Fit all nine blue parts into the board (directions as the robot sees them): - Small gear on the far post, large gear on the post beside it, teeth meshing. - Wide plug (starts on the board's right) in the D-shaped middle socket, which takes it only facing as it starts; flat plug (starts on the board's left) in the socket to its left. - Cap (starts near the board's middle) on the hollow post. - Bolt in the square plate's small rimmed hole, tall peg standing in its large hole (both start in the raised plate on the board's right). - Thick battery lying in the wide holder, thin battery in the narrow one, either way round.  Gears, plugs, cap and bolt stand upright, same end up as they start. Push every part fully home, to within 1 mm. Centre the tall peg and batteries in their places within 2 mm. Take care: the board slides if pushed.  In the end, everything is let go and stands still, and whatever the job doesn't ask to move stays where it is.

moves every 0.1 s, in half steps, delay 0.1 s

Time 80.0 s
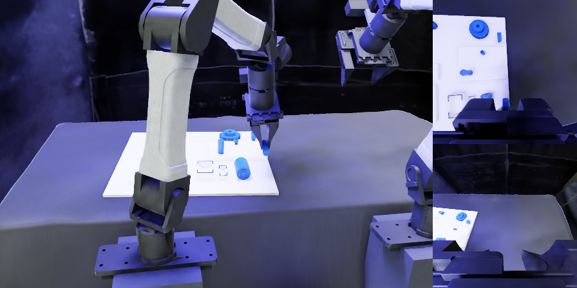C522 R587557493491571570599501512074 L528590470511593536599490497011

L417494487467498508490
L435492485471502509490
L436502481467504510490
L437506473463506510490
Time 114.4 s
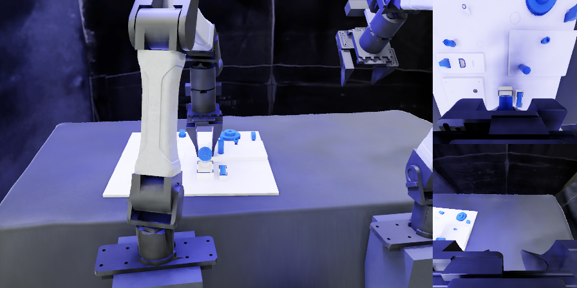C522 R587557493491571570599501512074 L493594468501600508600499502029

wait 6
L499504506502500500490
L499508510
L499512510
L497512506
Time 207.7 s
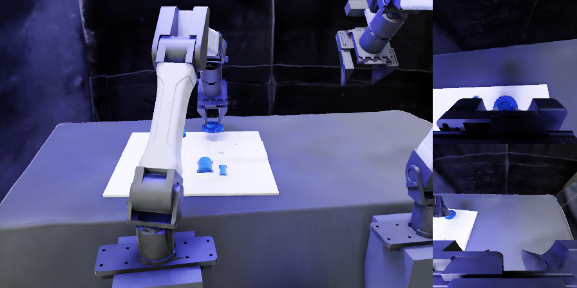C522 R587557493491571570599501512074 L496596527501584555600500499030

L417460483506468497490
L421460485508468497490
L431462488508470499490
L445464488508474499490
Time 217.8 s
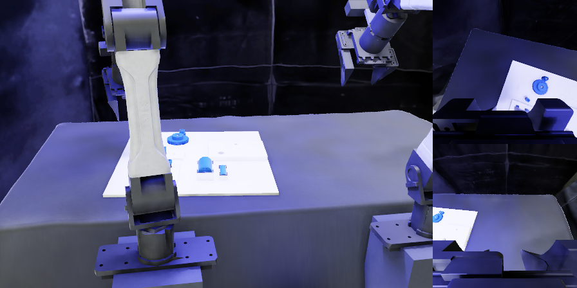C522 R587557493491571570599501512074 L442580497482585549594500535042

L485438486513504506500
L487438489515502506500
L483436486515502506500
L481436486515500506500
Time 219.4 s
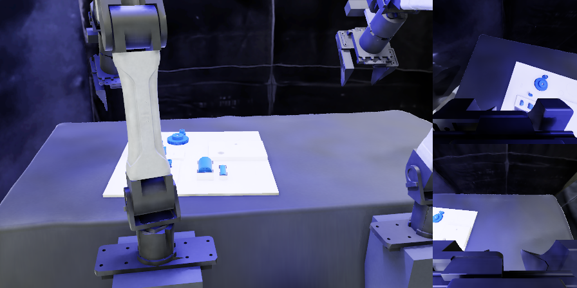C522 R587557493491571570599501512074 L438572492481583553594500534042

L497498508
L497498508
L497498508
L497498508
L497500508
L497502506
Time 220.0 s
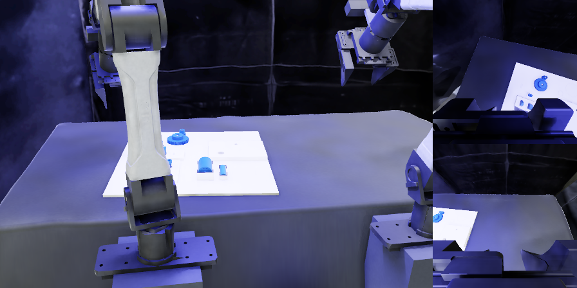C522 R587557493491571570599501512074 L438571492481582554594500534042

L500504504
L500506504
L500506504
L500506504
L500504504
L500506502
L500506502
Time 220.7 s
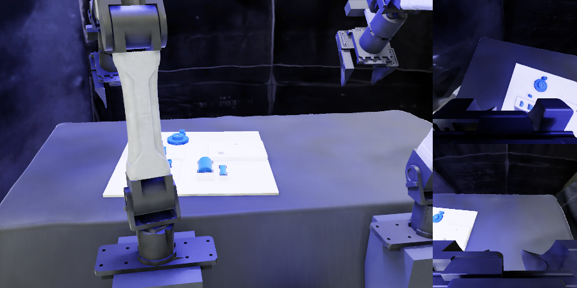C522 R587557493491571570599501512074 L437570492481582554594500534042

hold
hold
hold
hold
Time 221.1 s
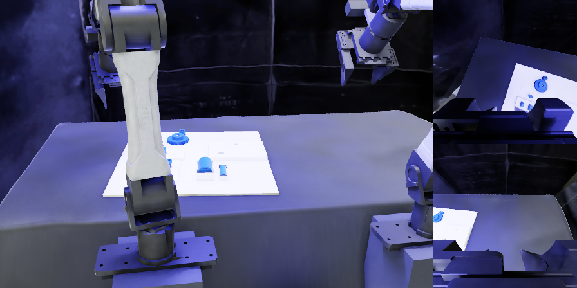C522 R587557493491571570599501512074 L437571493481582554594500534042

hold
hold
hold
hold
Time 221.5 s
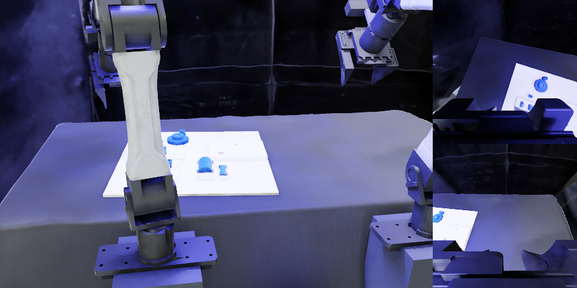C522 R587557493491571570599501512074 L437571493481582554594500534042

hold
hold
hold
hold
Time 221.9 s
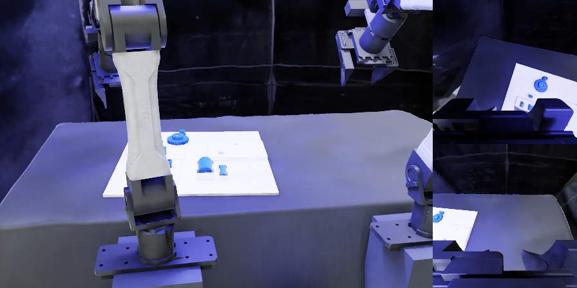C522 R587557493491571570599501512074 L437571493481582554594500534042

hold
hold
hold
hold
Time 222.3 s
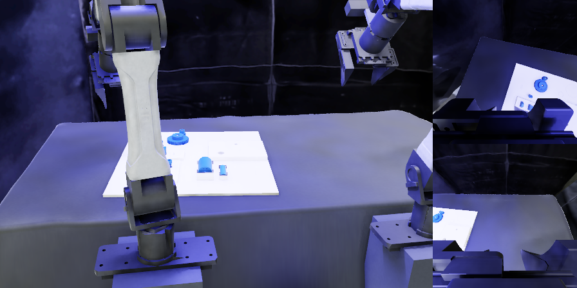C522 R587557493491571570599501512074 L437571493481582554594500534042

done
